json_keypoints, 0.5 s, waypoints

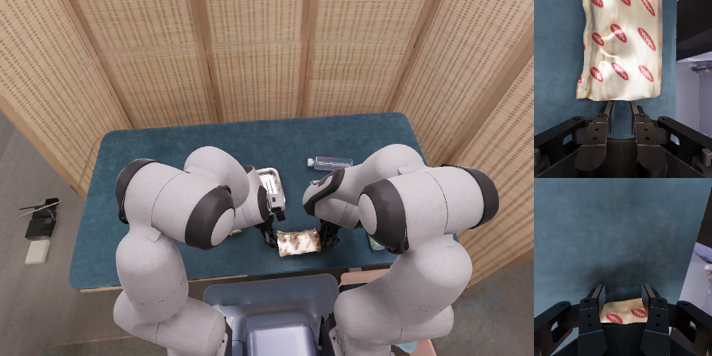R 309 -172 28, -21 22 -95, -98 -8 20, 42. L 302 9 28, -31 -27 -91, -94 -7 34, 18. Camera -139 25 1130, 54 0 -84, -2 -100 -1
{"right": {"points": [334.6, -198.7, 142.4, 339.5, -169.5, 22.1, 278.7, -174.2, 34.5]}, "left": {"points": [339.8, 41.3, 137.2, 284.7, 7.3, 34.5, 320.3, 9.9, 21.5]}}

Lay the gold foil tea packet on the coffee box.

{"right": {"points": [340.1, -186.5, 140.4, 344.6, -156.8, 20.1, 284.0, -161.5, 32.7]}, "left": {"points": [340.8, 32.1, 135.2, 285.6, -1.9, 32.4, 321.1, 1.0, 19.3]}}
